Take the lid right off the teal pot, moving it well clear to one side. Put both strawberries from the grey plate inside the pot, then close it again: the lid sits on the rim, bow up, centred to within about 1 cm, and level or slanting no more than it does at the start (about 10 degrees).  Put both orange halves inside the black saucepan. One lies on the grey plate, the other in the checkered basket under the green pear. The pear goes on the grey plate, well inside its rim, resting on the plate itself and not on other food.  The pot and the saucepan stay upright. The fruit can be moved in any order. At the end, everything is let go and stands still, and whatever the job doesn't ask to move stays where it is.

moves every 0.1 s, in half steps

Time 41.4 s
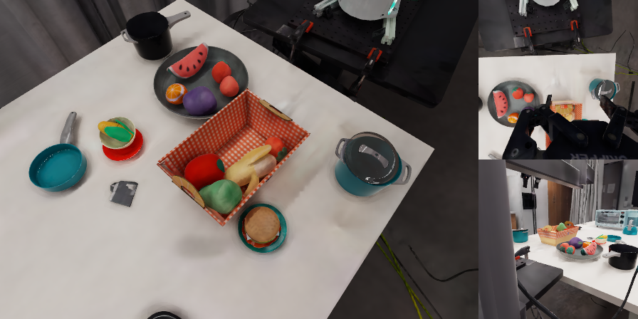C563 R538556364519598501572487431088e598454451

R504512480502512501460
R507526458501522503460
R519542439503536505460
R531554428505546506465
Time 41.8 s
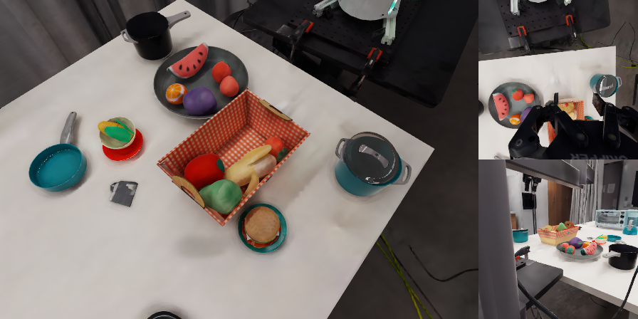C563 R539559359517599500564489424061e597454449

R538562424505550506474
R540562424505554506484
R540562424503554505493
R540560426503556503500
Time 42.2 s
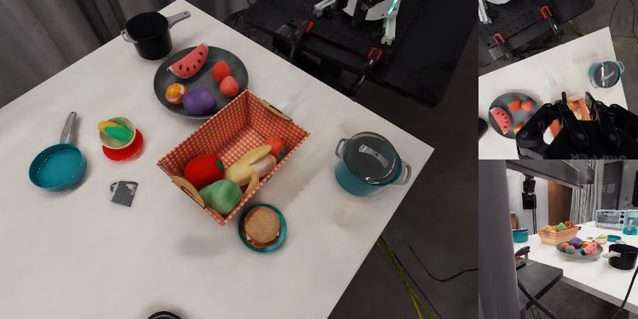C563 R544568349513599499544493410040e595453442

R540560426503556503500
R539560428503556503500
R540560426503556505500
R541560427503556505500
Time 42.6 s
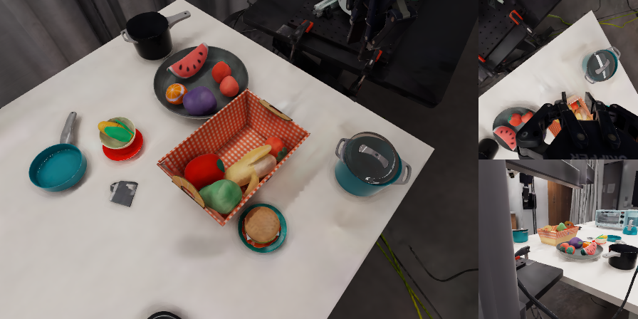C563 R550576339509600497519496402040e592453433

R542560425503556503500
R540560424505556504500
R535558421505554504500
R532558418505554506500
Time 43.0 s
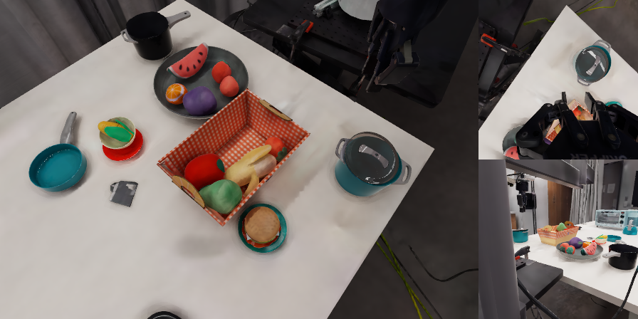C563 R557585330506600497492498400040e588453424

R532560416505554506500
R531558420505552506500
R524544436503538503500
R520538443503534503500
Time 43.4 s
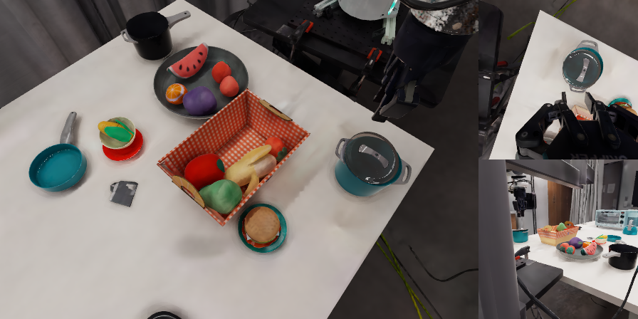C563 R562593322503600498469499405040e582456414

R514532448503530503500
R513528452503528503500
R514526456501524503500
R509520463501520503500
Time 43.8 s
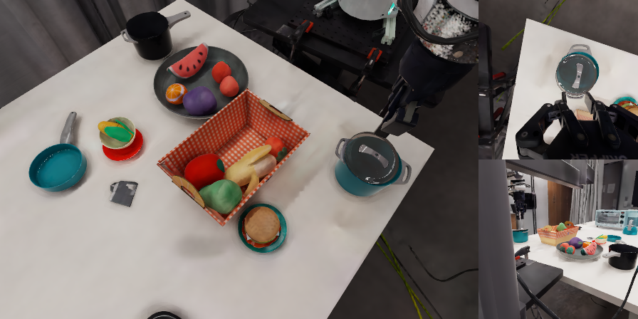C563 R564597317502600499458500409040e579458408

R507516471501518503500
R506514475501516503500
R505514476501516504500
R505514478499514504500
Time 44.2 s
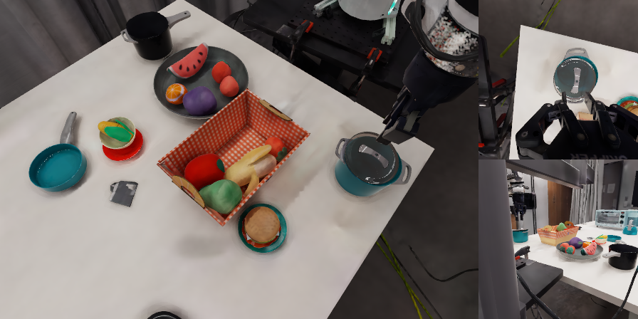C563 R566599315501600500451501413040e578459405

R505516478499514504500
R503512482499512502500
R499508483501510503500
R497504484499506502500
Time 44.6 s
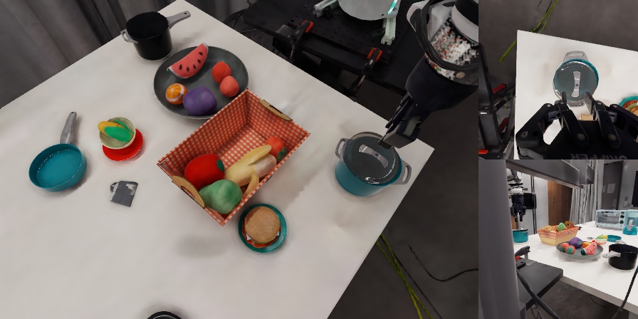C563 R567601314501600500447501415040e578460403

R494502486
R493500487
R493500489
R495500490
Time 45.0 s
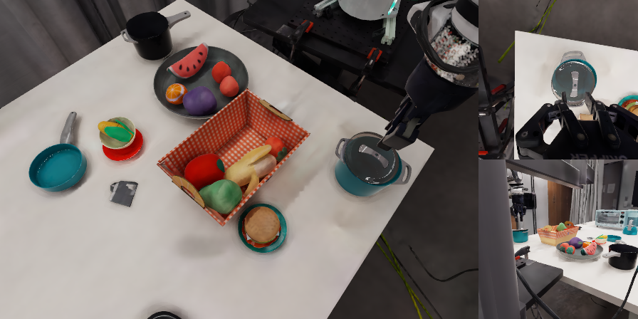C563 R567601313501600500446500416040e578460403

R498500493
R499502496
hold
hold
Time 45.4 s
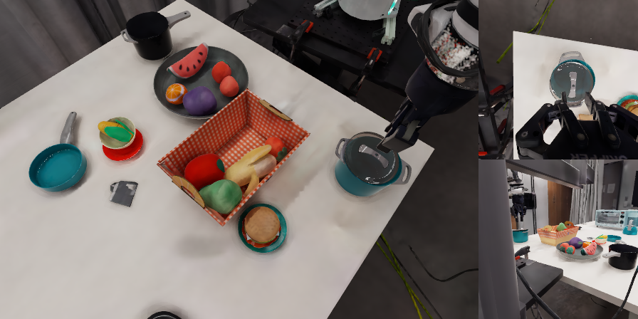C563 R567601312500600500446500416040e577461402

hold
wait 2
R502514488512504508500
R504530474525508514500
R506548475529508515500
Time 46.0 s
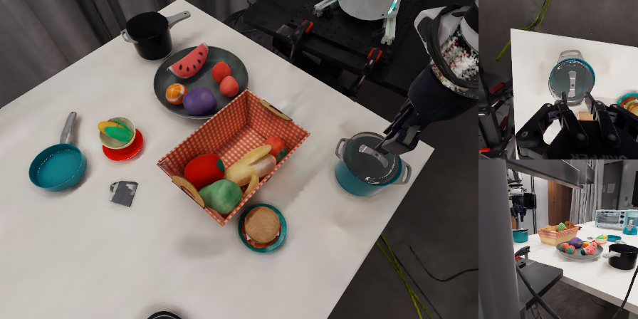C563 R567603311496600505444502417040e577462399

R507562477527508513500
R500564485519506506500
R495558496514504502500
R492536504508502500500
